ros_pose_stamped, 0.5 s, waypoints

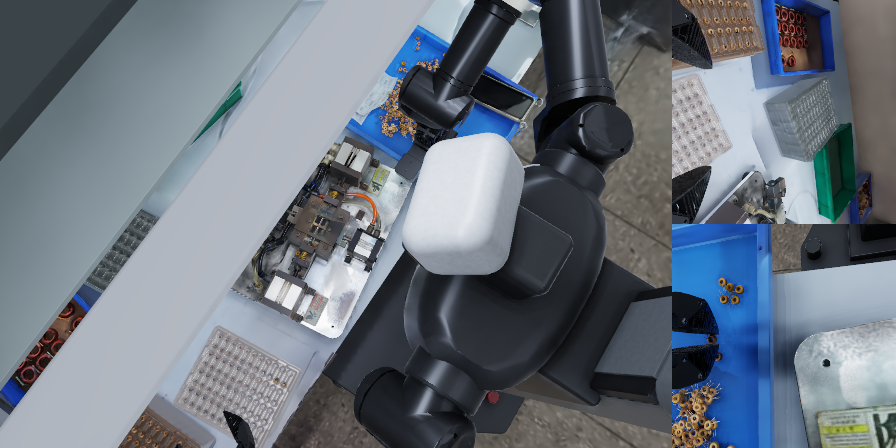R 199 -323 32, -8 -15 -99, 100 -4 -7, 9. L 271 454 249, 76 -30 -58, -36 -93 1, 92. Camera 137 210 1288, 13 -19 -97, -83 -55 0
right_pose: {position: {x: 0.1994, y: -0.3226, z: 0.0317}, orientation: {x: 0.718, y: 0.691, z: -0.082, w: 0.028}}
right_gripper: {position: 0.0088}
left_pose: {position: {x: 0.2706, y: 0.4542, z: 0.2486}, orientation: {x: 0.874, y: -0.163, z: 0.449, w: 0.088}}
left_gripper: {position: 0.0924}

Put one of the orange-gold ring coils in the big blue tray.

right_pose: {position: {x: 0.1980, y: -0.3252, z: 0.0186}, orientation: {x: 0.716, y: 0.693, z: -0.085, w: 0.028}}
right_gripper: {position: 0.0238}
